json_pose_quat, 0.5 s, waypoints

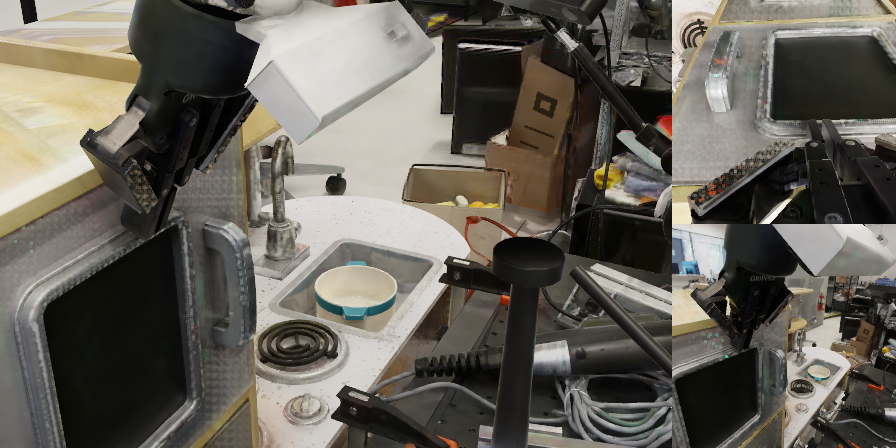R 421 279 402, 41 -1 -91, -2 100 -2, 8. Camera 90 635 626, 43 -79 -44, -88 -48 0
{"arm": {"position": [0.421, 0.279, 0.402], "rotation": [0.212, -0.014, 0.977, -0.009], "gripper": 0.008}}

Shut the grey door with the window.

{"arm": {"position": [0.427, 0.282, 0.413], "rotation": [0.223, -0.021, 0.975, 0.005], "gripper": 0.006}}
